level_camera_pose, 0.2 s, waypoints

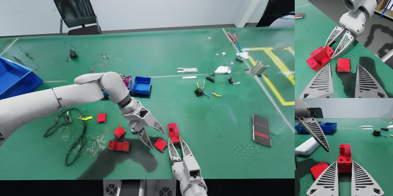R 107 601 126, -11 50 86, 99 0 12, 41. L 16 571 131, 48 78 -39, -63 0 -78, 78. Camera 630, -4 85 53, 100 5 0
R527650281489550586599500512041 L504643283548578461437500422078

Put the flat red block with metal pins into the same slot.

R527650281489550586599500512030 L504643282548578461437500423080
